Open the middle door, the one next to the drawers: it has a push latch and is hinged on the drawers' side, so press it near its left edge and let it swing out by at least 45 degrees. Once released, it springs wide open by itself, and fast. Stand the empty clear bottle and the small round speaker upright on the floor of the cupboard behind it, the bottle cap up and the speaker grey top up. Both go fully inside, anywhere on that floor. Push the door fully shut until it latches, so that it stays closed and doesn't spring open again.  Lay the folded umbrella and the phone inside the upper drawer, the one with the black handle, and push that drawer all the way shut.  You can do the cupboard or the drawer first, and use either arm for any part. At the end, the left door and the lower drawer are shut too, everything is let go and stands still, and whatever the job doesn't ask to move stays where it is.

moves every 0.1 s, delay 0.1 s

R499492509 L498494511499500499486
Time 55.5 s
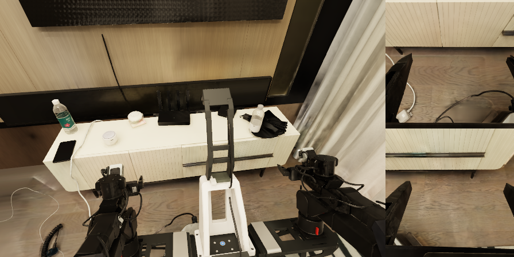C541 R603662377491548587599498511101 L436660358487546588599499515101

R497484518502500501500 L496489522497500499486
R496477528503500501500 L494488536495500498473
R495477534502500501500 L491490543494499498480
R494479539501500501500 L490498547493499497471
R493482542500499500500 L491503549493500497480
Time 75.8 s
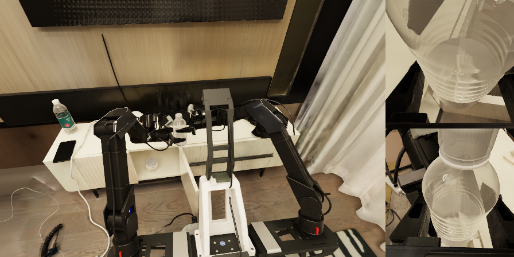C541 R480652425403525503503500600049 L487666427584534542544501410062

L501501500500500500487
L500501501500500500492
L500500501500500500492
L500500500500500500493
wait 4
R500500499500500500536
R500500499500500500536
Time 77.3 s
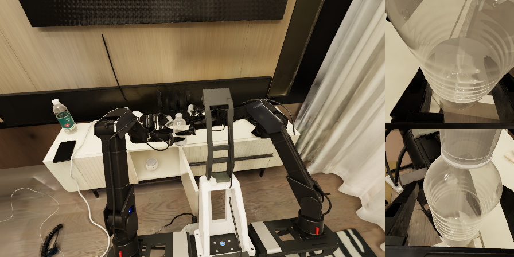C541 R480652425403526503503500600085 L487666427584534542544501410051

R512497500 L489506498
R524493500 L478512497500499500490
R542490501502501498500 L461524495499496501490
R556486505505503496500 L453531493499496501490
R561488505508505491500 L455542494498495501490
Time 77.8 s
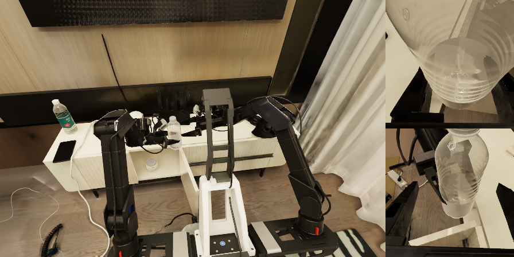C541 R490652423404529502502499600085 L478671425584533543545501411051

R560490505511506488500 L462549495498495501490
R553494503511506486500 L476557495498497501490
R547497502511506485500 L486561496498498501490
R543500501511506485500 L494562497
R542502501511506486500 L497562498498498500490
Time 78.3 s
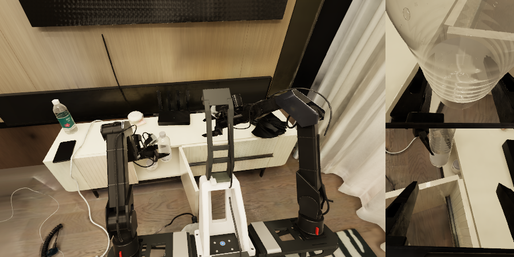C541 R514652424414549516507480598085 L465695424582534547550501413051

R541506501510506485495 L498561499
R540508501510506485495 L498561499
R538510500510505485490 L498561499499498500490
R538512501511505485493 L498561499
R537515501511505485488 L498560500499498500490
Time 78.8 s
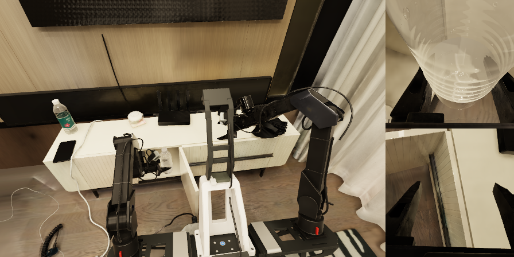C541 R532658424432566534507460592075 L465723424581534548551501414051

R536517502511506485491 L498559502
R535519502510506485485 L497550512500495500490
R534520502510505485489 L496541521500491500490
R534522502510505485483 L496524530502490500490
R533524502510505485488 L498512536502489500490
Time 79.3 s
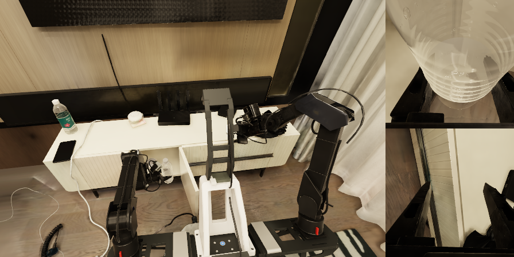C541 R551668425457573554500441580050 L463749431574535557561498421051

R533525502510506485482 L497504540502486501490
R533526502510506485487 L497502539502485501490
R528525500507504487486 L499501533502486500490
R523523499505504489492 L500502527501487500490
R513514500503503493500 L501502523501488500490
